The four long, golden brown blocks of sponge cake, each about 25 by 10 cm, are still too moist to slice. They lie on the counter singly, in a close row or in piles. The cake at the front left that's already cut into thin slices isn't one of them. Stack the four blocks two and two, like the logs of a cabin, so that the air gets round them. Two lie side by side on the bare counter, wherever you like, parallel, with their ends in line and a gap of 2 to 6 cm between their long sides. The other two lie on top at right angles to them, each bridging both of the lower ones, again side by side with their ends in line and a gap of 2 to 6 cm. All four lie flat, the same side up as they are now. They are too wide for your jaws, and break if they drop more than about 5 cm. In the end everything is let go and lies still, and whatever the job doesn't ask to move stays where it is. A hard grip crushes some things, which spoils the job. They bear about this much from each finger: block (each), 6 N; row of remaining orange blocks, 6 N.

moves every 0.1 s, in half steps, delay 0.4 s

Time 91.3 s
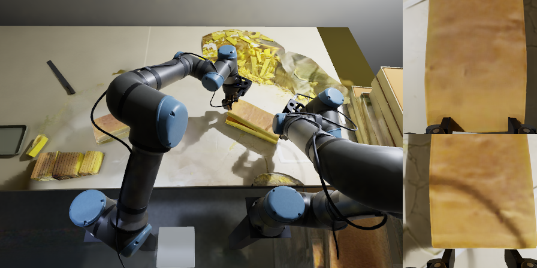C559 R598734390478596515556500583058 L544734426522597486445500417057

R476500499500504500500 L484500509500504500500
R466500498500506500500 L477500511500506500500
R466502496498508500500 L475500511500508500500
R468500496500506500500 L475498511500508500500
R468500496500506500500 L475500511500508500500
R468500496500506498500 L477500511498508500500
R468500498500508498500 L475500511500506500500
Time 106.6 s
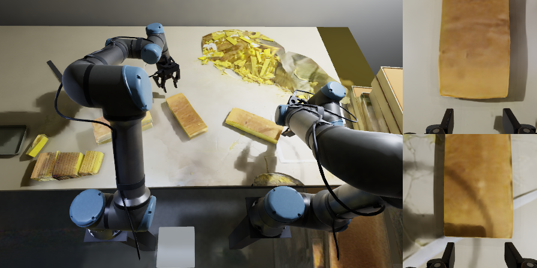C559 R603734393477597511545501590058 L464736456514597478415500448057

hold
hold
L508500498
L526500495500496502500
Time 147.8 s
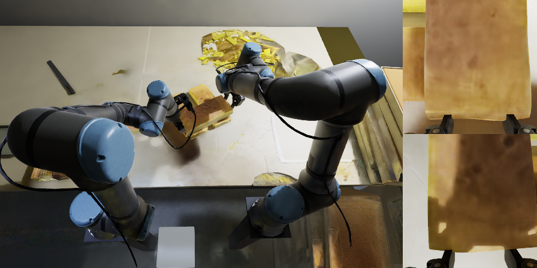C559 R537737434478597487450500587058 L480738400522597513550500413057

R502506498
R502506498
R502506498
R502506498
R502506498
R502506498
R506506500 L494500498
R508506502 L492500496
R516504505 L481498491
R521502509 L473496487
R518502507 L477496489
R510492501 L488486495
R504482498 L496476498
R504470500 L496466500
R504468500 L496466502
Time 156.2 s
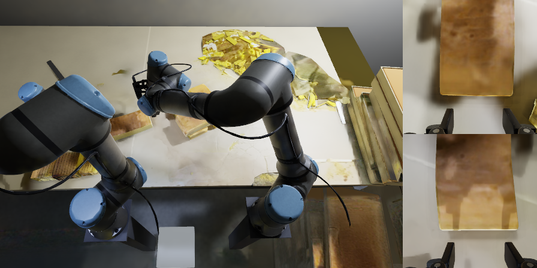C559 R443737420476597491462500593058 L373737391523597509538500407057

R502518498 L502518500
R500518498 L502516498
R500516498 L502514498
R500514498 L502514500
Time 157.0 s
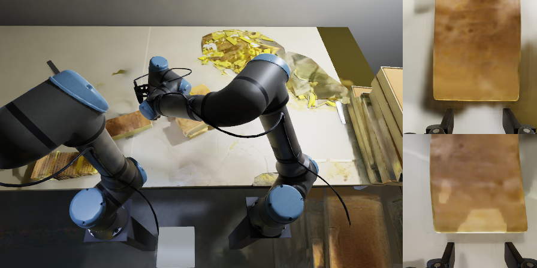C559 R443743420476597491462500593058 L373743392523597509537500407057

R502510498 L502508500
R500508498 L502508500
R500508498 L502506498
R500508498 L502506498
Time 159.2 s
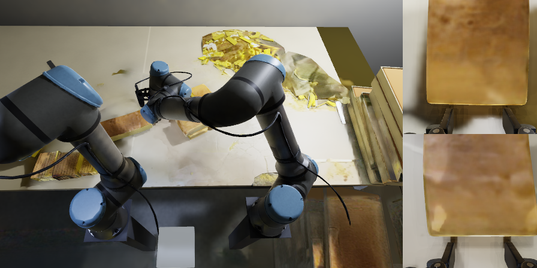C559 R443748419476597491462500593058 L374748392523597509538500407057

R492498498 L508498504
R494500498 L504498502
hold
R498500498
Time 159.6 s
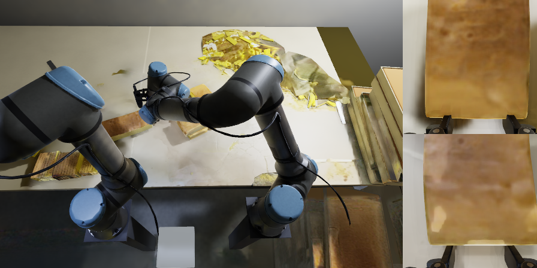C559 R441748419476597491462500593058 L377748393524597509538500407057

R498498498
R498494500 L500494500
R498490500 L502490500
R500478500 L500478500
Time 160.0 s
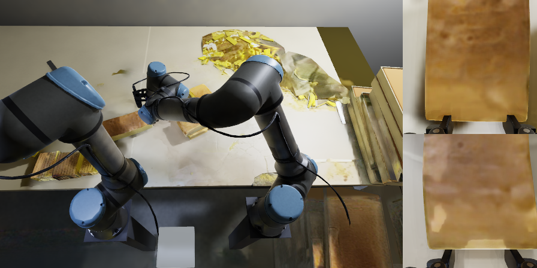C559 R440748418476597491463500593058 L378748393523597509538500407057

R498466500 L500470502
R498458500 L498464502
R496460502 L500464502
R498470500 L500474502
R496480502 L500486502
R498490500
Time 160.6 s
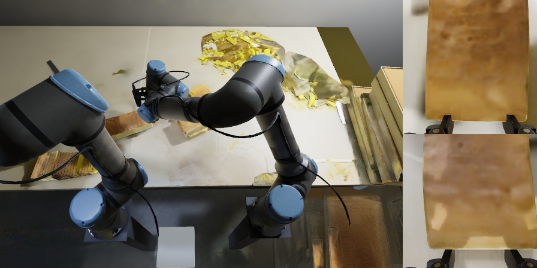C559 R440745418477597490463500593058 L378744393524597509538500407057

R498494500
R498494500
R498494500
R498494500
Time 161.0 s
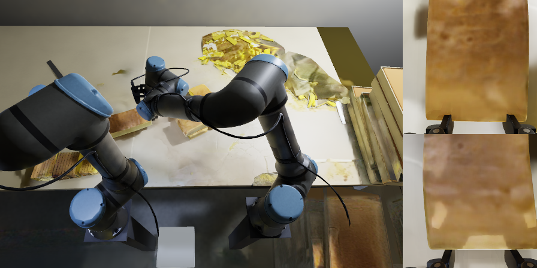C559 R440741418477597490463500593058 L378741393523597509538500407057

R498496500
hold
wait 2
R510498507500498500500 L510500503500498498500
R521498513 L521500509
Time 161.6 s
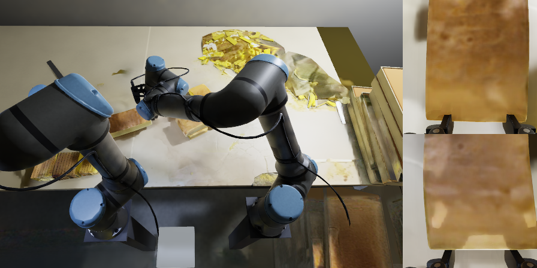C559 R440741418476597491462500593058 L378741393523597509538500407057

R529500518498496500500 L531500512
R529502518 L531500512500498500500
R531502518 L531502512
R531502516500498500500 L531502512500496500500
R531502516 L531502512
R525502513 L525502509
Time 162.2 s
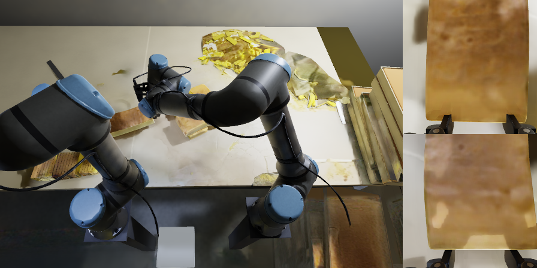C559 R444740421476597490461500592058 L382740395524597510539499408057

R523502515 L525500509
R527500513500498500500 L527500509500498500500
R531500516 L533500510
R531500516 L531498512
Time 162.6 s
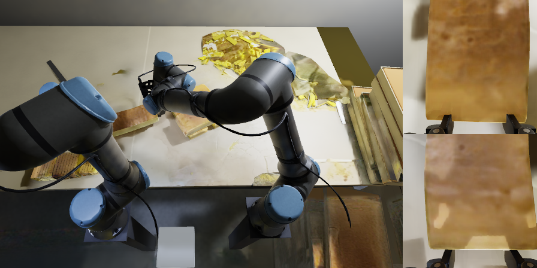C559 R449740424476597490460500592058 L387740397524597510540500408057

R531500516500498498500 L531498512500498500500
R523500509 L521498509
R521494509 L519494509
R521490511 L519488509
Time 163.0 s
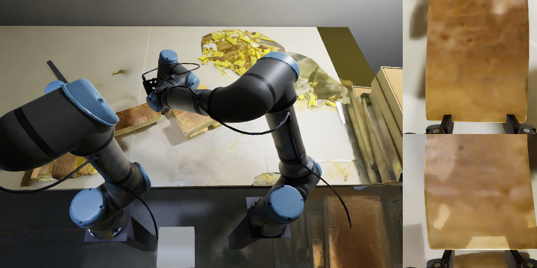C559 R453740427476597490459500591058 L392740399524597510541500409057

R527486515498498500500 L527484511500498500500
R527484516 L527482511
R525484517 L527484511
R525484515500498500500 L525482513502498500500
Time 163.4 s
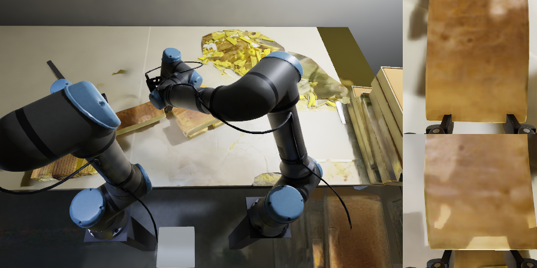C559 R457739429477597489458500591058 L396739401524597510542499409057

R525484515 L525484513
R521486511 L521486509
R523492513 L523492511
R525496515 L525494511500498500500
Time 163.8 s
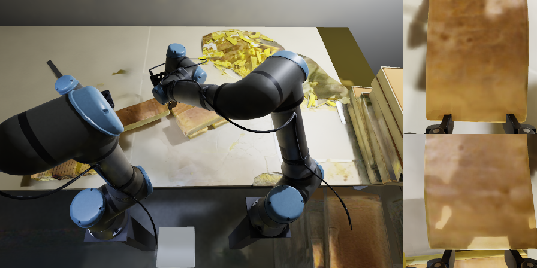C559 R461736432477597489457500590058 L401736403523597511543500410057

R531496518500498500500 L529496514
R529496516 L529496514
R525496513 L523498511
R523498513 L523498511500498500500
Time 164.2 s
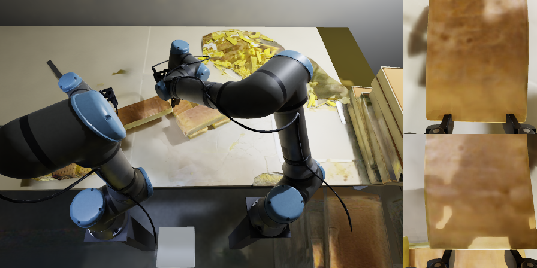C559 R465734434477597489456500590058 L405734404523597511544500410057

R525500515500498500500 L525500511
R531500516 L531502514
R531502516 L531502514
R531502516500498498500 L529502514500498500500
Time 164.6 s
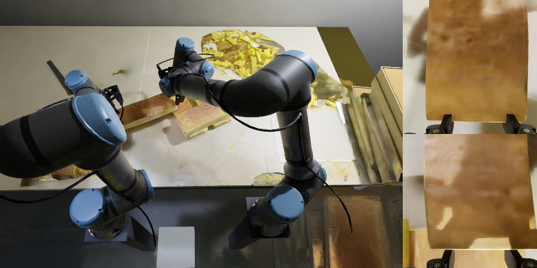C559 R470733437477597488455500590058 L410733406523597512544500410057

R531502516 L529500514
R531502516 L529502514
R527504515 L527502515
R527504515498498500500 L525502515500498500500
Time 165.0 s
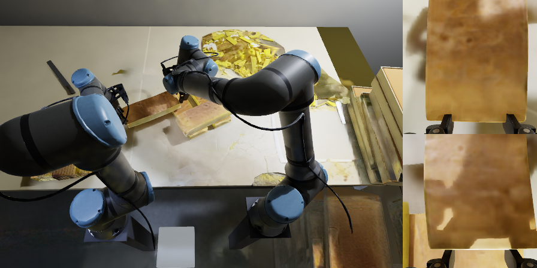C559 R475733440477597488455500589058 L415733409523597512545500411057

R527504515 L527500515
R531506516 L529500514
R531506516 L529502514
R531506516 L529502514500498500500
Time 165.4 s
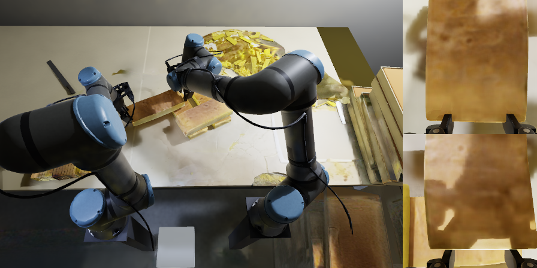C559 R479733443477597489454500589058 L420733411523597512546500411057

R531506514 L529502514
R531506514500498500500 L529500514
R527506513 L525502515
R529506514 L525502515
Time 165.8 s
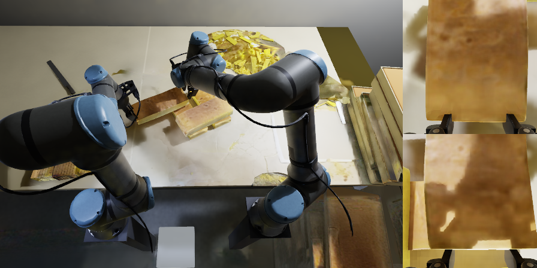C559 R485733446477597488453500588058 L426733414523596512547500412057

R529506514 L527502515500498502500
R531506514 L529500514
R531506514498498498500 L529502514
R531506514 L529502516
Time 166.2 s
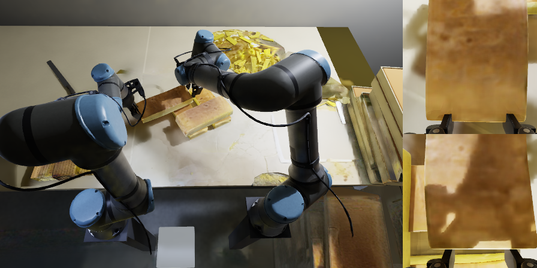C559 R489733448477597488452499588058 L431733416523596512547500412057

R531506516 L529502516
R531506514 L529500516
R529506514 L525500515500498500500
R529506512 L527502515
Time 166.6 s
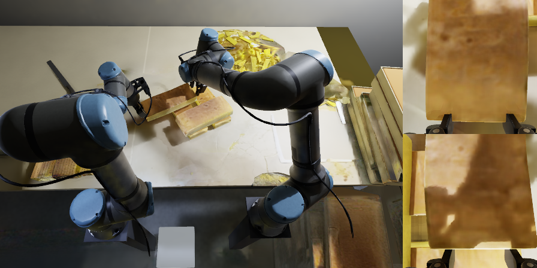C559 R495733451477597488451500587058 L436733418522597512548500412057

R529506514 L527502515
R533506514 L529502516
R533506514498498500500 L529500516
R533508514 L529500516
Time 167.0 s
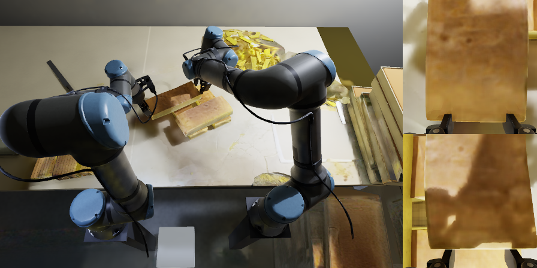C559 R499733454477597488451500587058 L441733421522597512549500413057

R531508514 L529500516
R531508514 L529502516
R529506512 L525502515
R529506512 L525502515500498500500
